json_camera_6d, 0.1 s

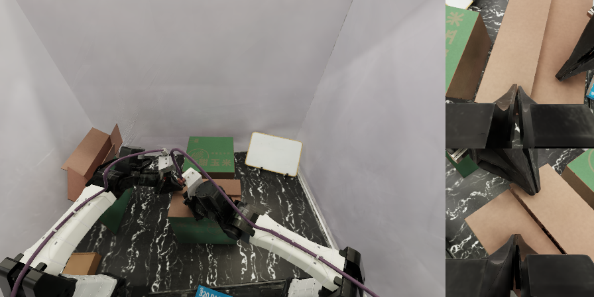R -115 190 640, -70 -8 71, 63 -54 56, 0. L -156 140 672, 88 16 45, 23 68 -69, 0. Camera 867, 1 -71 -71
{"right": {"position": [-0.115, 0.190, 0.640], "rotation": [-0.336, -0.839, -0.428, 0.634, -0.537, 0.556], "gripper": 0.000}, "left": {"position": [-0.156, 0.140, 0.672], "rotation": [0.420, -0.713, -0.562, 0.230, 0.682, -0.694], "gripper": 0.000}}

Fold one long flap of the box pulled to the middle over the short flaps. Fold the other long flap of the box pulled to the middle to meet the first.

{"right": {"position": [-0.114, 0.185, 0.645], "rotation": [-0.340, -0.836, -0.431, 0.649, -0.540, 0.535], "gripper": 0.000}, "left": {"position": [-0.157, 0.148, 0.678], "rotation": [0.447, -0.714, -0.539, 0.246, 0.677, -0.693], "gripper": 0.000}}
